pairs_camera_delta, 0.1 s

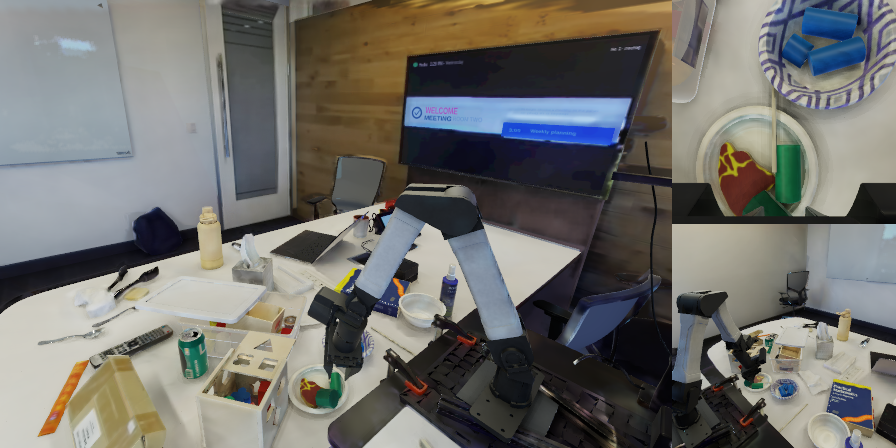R 5 360 772, -16 70 69, 99 14 9, 35. Camera 678, 4 -94 -34

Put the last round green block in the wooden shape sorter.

position x=-5 y=+5 z=+9 rotation rx=+2.5 ry=+0.1 rz=+0.2 grip=+1
